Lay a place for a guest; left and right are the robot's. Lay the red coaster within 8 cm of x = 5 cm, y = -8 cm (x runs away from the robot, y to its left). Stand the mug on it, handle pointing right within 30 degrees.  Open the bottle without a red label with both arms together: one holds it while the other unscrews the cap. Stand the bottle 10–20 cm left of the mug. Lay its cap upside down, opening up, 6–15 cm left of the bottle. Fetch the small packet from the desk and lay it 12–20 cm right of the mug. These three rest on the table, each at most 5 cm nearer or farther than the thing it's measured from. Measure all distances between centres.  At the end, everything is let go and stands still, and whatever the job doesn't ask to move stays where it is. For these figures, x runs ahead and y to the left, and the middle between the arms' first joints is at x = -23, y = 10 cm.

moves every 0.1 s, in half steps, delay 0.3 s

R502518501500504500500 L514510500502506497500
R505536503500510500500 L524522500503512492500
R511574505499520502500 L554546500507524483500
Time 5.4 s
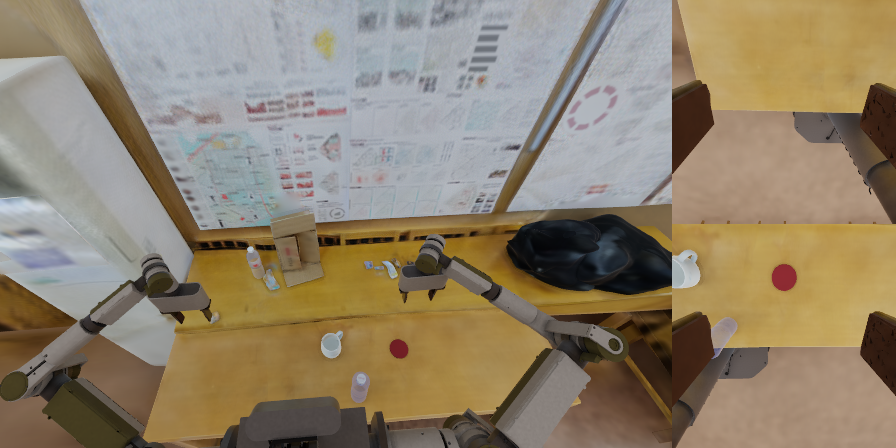C546 R568725374504600501600496509084 L381727357501600498600499508084

R514604508499528502500 L579566500510534475500
R518622506499530502500 L590574498513542472500
R518630506499532502500 L596578497514544470500
R519632504497534500495 L595580494514544470500
R518632503497534500495 L597580495513546468500
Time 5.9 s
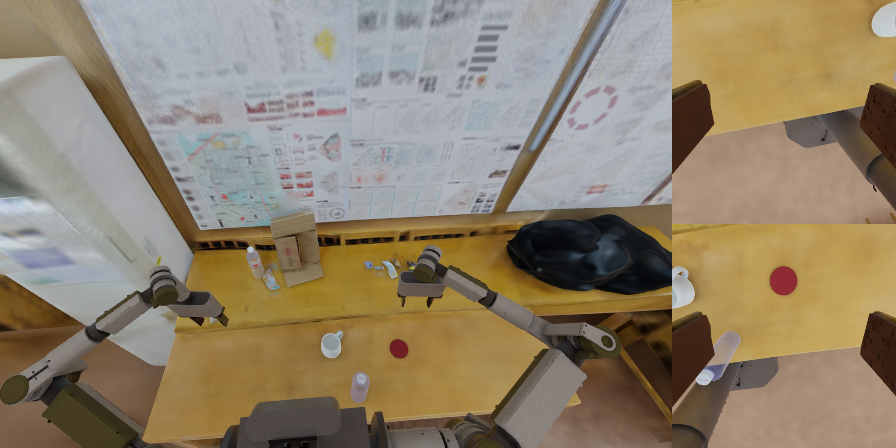C546 R570739376503600501600497495084 L393735357513599503599487490084

R518632503499534502500 L596582497513546468500
R519632504499534502500 L596582497515546469500
R519632504497534500495 L598582494513546468500
R518630503497534500495 L596582493512546469500
R518632503499534502500 L597582491514544470500
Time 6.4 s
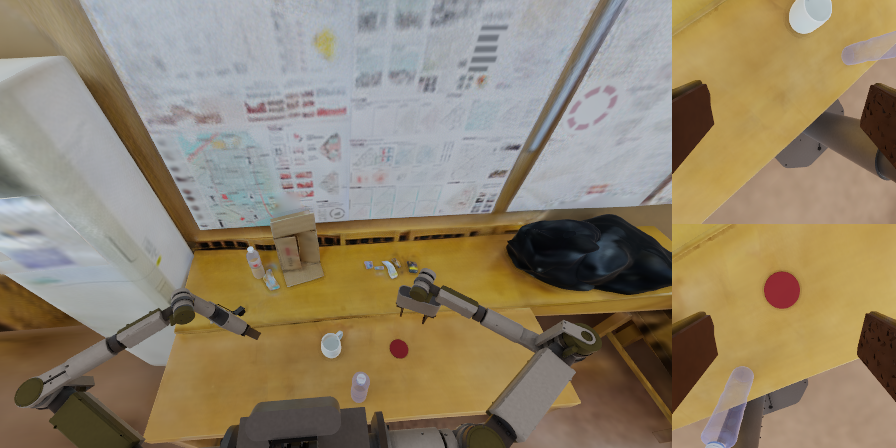C546 R573772379502600501594499465080 L420754357544589504577464448084

R518632503499534502500 L601584486514542470500
R519632501497534500500 L598584479515538472500
R518632503497534500500 L598584477517534473500
R518630503497534500495 L597582468519532474500
R518630503499532502495 L596582463519530474500
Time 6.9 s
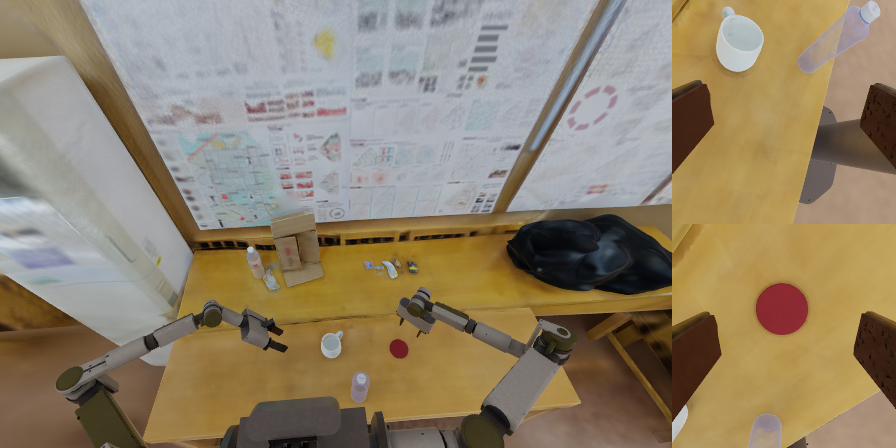C546 R578809382501600501576500435076 L450776356570571492532459415084

R513612499499522502500 L593582456519526474500
R511594495497514500500 L592580450520524475500
R504560498498508499500 L591580445522522476500
R502534497 L591578442523520475500
R501514498 L585574443522518476500
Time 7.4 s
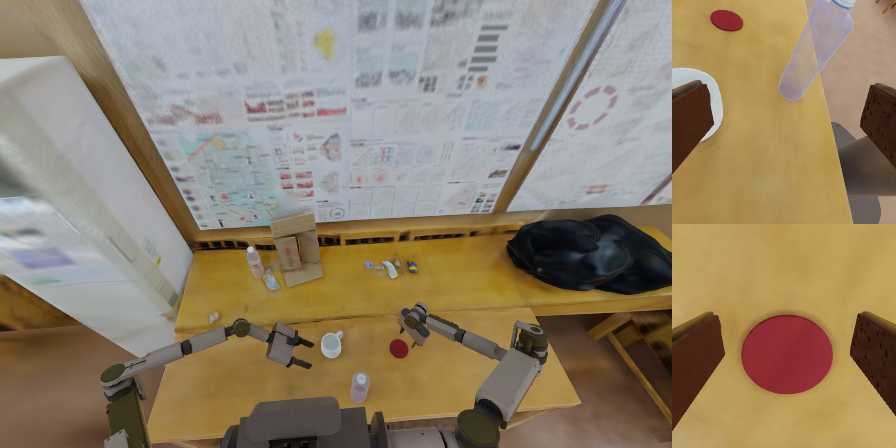C546 R582840384500600500557500418072 L475796348582554483498474404084

R502504497 L581572445519516477500
L559552459514512483500
L537534472507506490500
L517518487503504495500
L503508492
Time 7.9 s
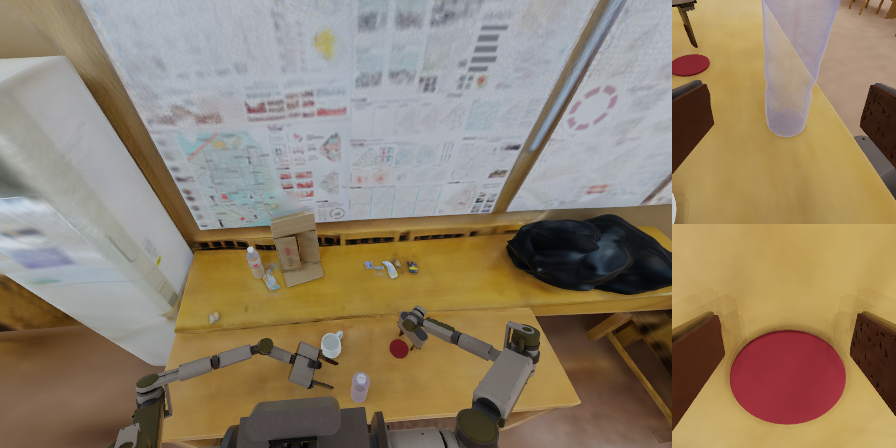C546 R582846384500600500555500416072 L497814335589539478478497403084

L498504496
L498504499
L498504499
L497506498
L498504499
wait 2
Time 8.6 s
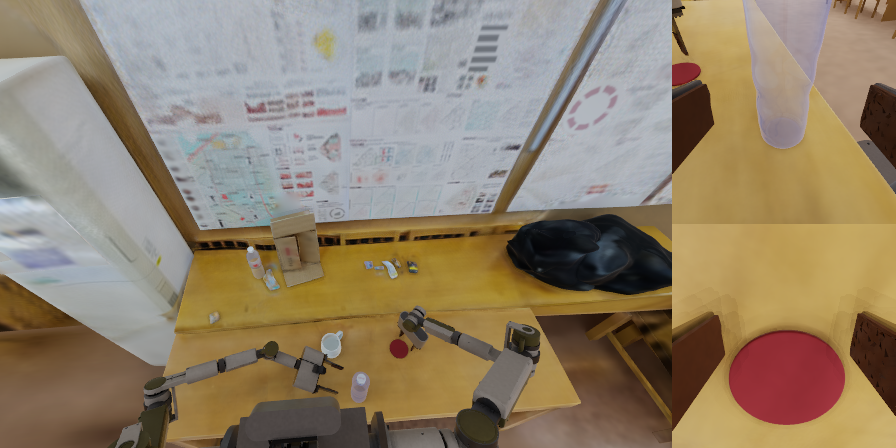C546 R582846383500600500555500416072 L501817333590537478476500403084

hold
R500506500 L508502499
R500512500 L517506497
R495518497 L537510492
R492520494 L554516490
R490512493 L562516485
R492504494 L562516485
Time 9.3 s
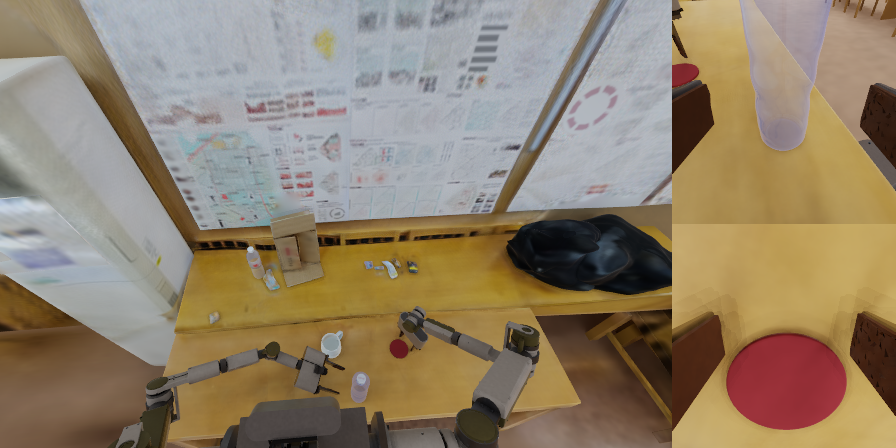C546 R582848383500600500555500416072 L503818333590537477476500403084

R484502491 L555514485
R478500486 L550512484
R455500470 L535510488
R436500459 L522506494
R429500454 L510502497500500500460
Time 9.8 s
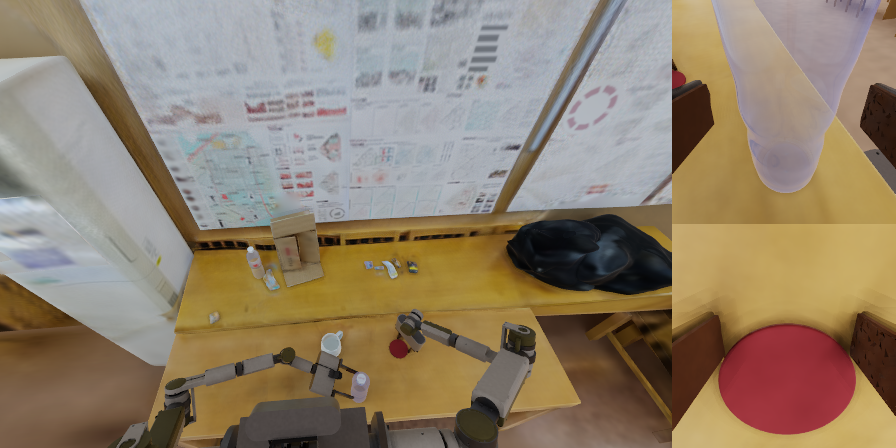C546 R579850382500600500554500416072 L517822330590537477476500403084

R429500454 L503500500500500500460
R447502467 L500500500500500500460
R466502478 L500500500500500500460
R485500490 L500500500500500500460
R495500497
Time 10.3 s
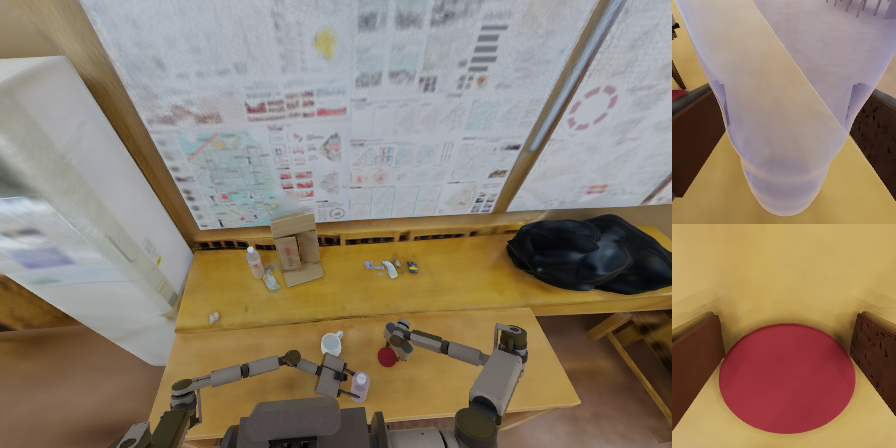C546 R563850372500600500554500416072 L522824329590537477476500403066

hold
hold
R490500493 L497486500
R479502488 L494474501
R454502472 L456480503
R434500458 L417490509
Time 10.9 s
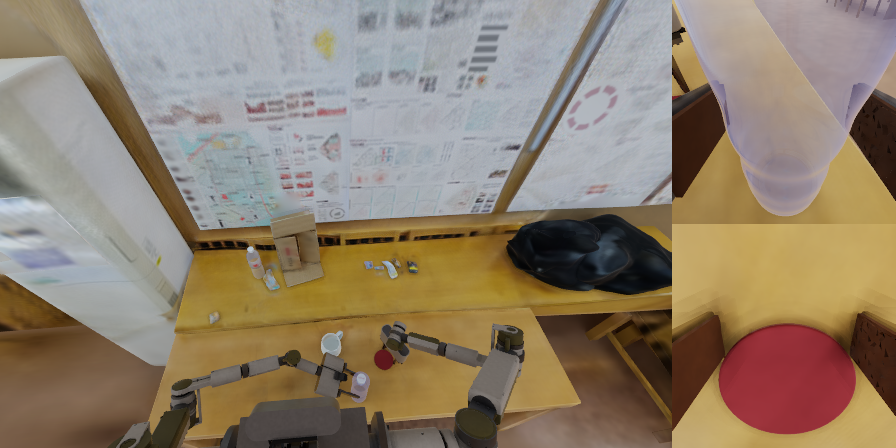C546 R560850370500600500555500416072 L522824329590537477476500403066

R420500447 L392500514
R416500445 L385502513
R412500444 L381502515
R412502444 L382502517
R414502446 L382502517
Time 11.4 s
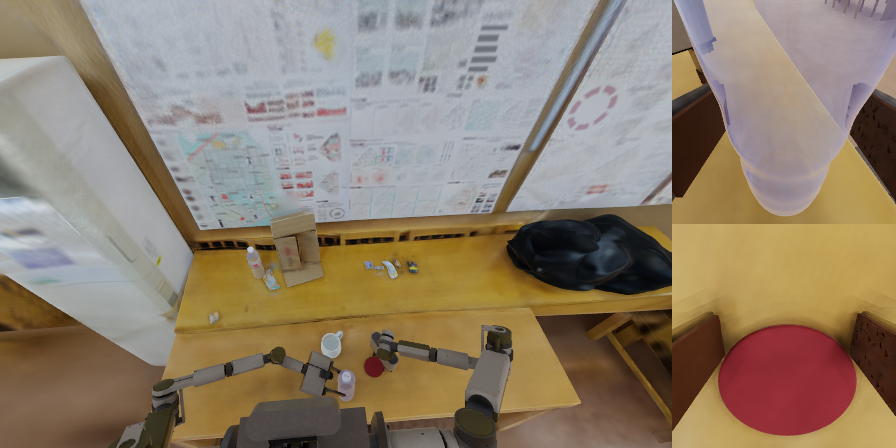C546 R546850360501600500554500416072 L505820330590536477476500403066

R413500443 L382502517
R418500446 L420512512
R421500449 L458524507
R442500464 L484518501
R462500478 L496510499
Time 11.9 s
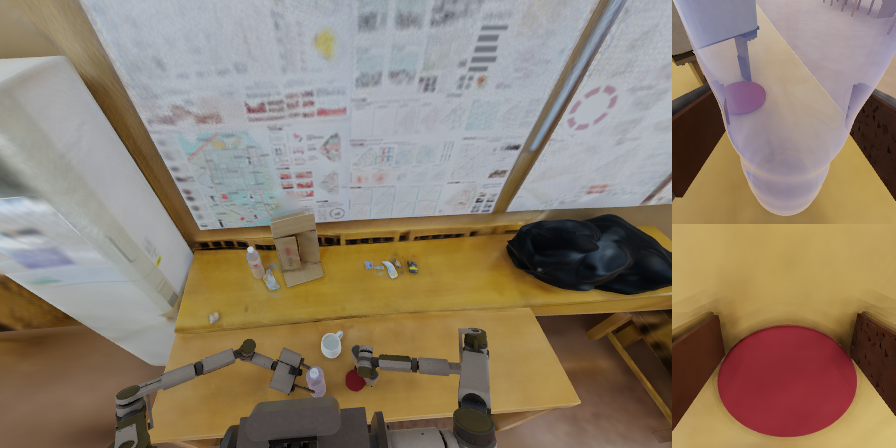C546 R524850346501600500554500416072 L476820333590537477476500403066

R491484496500500500504 L500506500
R508466506
R496430499502514501500
R475402487502528501500
R450390474502538501495
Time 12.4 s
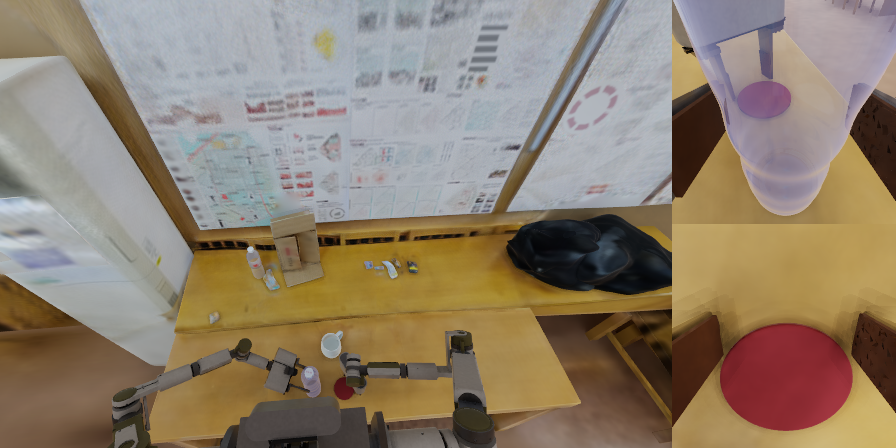C546 R514849339500600500555500416074 L472823334590537478476500403066

R436390469500544500495
R428390463500546503493
R428390466502548501494
R427392468502554501493
R425392471502560501494
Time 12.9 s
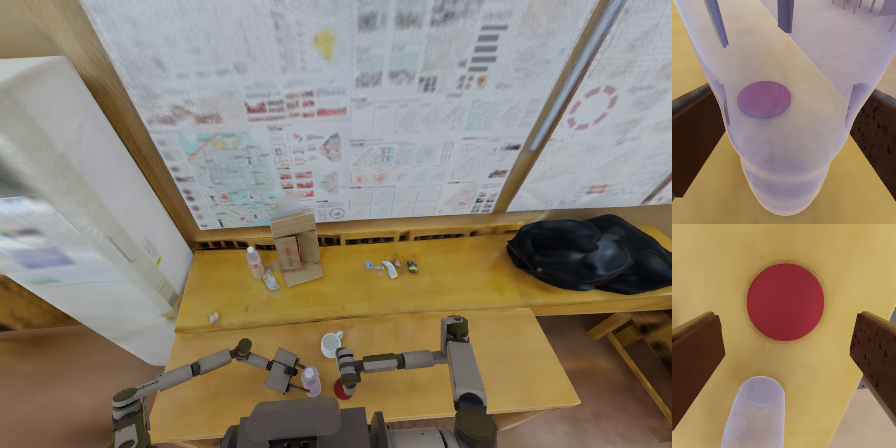C546 R505823334500600499523499403070 L472823334590537478476500403066

R432406481503564500500
R438420490503568500500
R447442499502570501500
R453456508503570500500
R461468514501570498500
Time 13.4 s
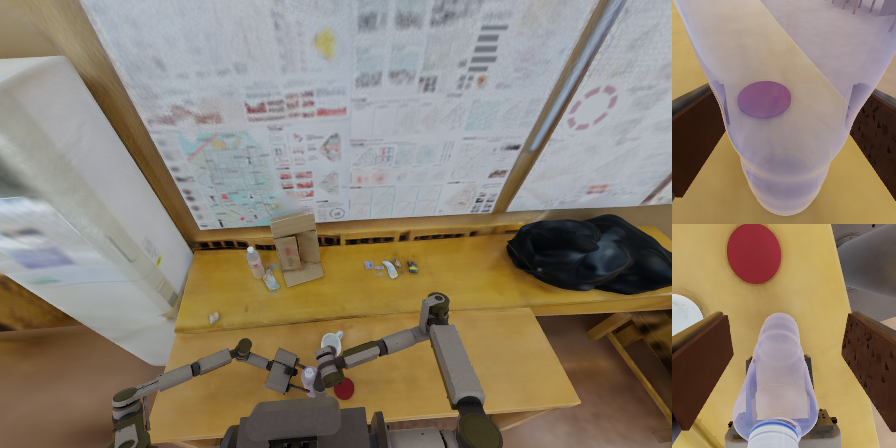C546 R487797326500600500465500406062 L472823334590537478476500403066

R463476518500570500500
R468484521502572501500
R471490523502572501500
R474492523500568500500
R474492523500564500500
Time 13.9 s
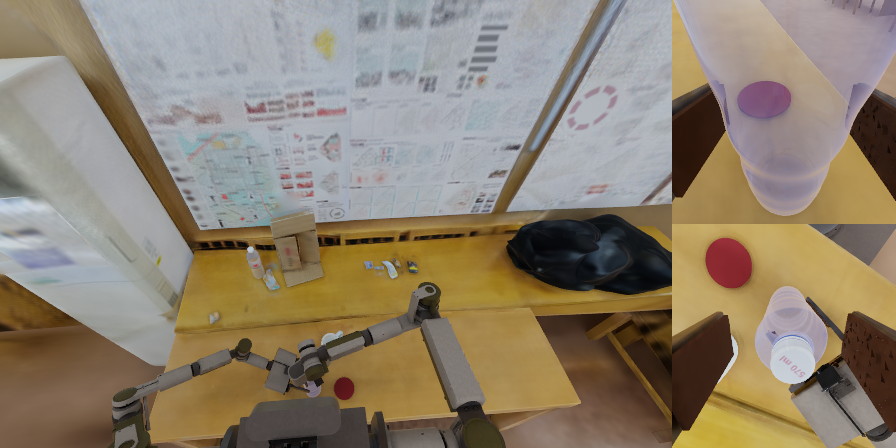C546 R476788328500600500413500450062 L472823334590537478476500403066

R480494518500546500500
R487498511500528500500
R495500504500514500500
hold
hold
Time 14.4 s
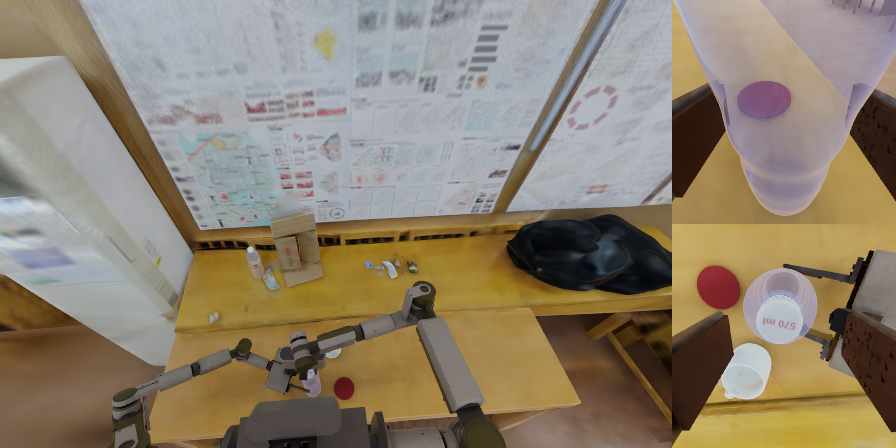C546 R470786333500600501400500500062 L472823334590537478476500403066

hold
R502504501
R504510501
R510524500500500500490
R513534499500500500490
R507534497498500499490
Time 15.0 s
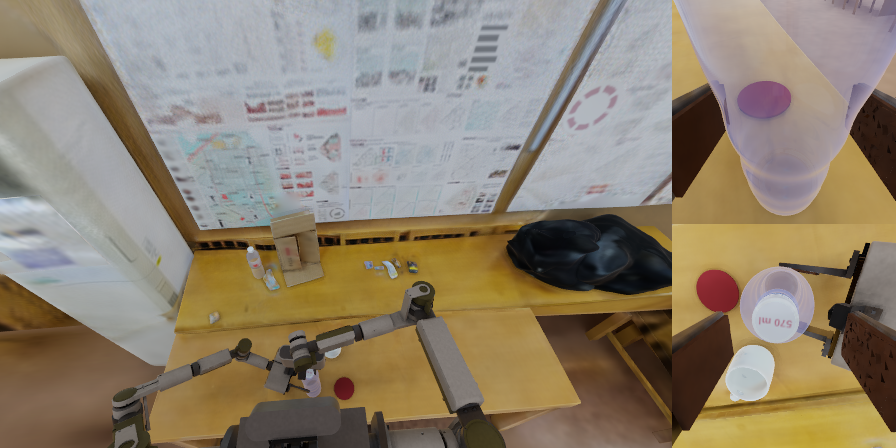C546 R470786334500600501400500507062 L472823334590537478476500403066

R501532498498500499493
R501524498500500500495
R501514498
R500506500500500500460
R500502500500500500460
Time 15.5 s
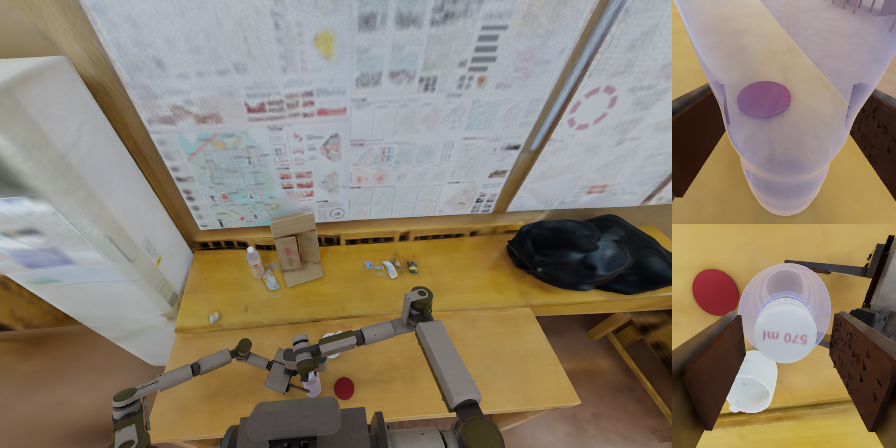C546 R471794334500600501400500507047 L472823334590537478476500403066

R500500500500500500468
R500500500500500500468
R500500500500500500468
R500500500500476500490
R500500500500452500490
